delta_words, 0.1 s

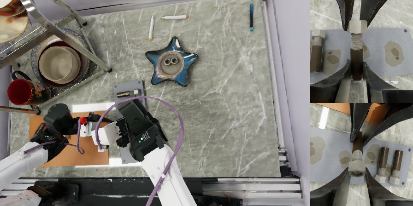R -187 603 -13, -73 69 -4, -29 -25 93, 25. L -239 640 -18, 96 29 2, 4 -7 -100, 20. Camera 707, -14 98 10, 99 14 0

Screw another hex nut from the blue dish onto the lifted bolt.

R left 6 down 5 near 1 tipnear 24 cw 22 tipright 2 close 25 L right 1 up 1 tipaway 0 close 20
